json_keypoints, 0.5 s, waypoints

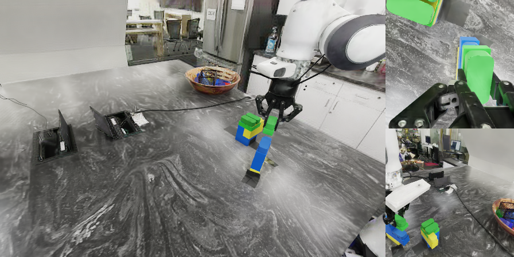R 438 1 161, 0 2 -100, -100 -7 0, 31. Camera 385 574 497, 43 -69 -58, -83 -55 4
{"arm": {"points": [437.7, -1.7, 281.1, 462.8, 3.1, 161.2, 412.2, -0.5, 161.2]}}

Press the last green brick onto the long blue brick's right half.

{"arm": {"points": [433.3, -2.6, 256.3, 444.0, -1.2, 136.3, 423.5, -2.1, 136.2]}}
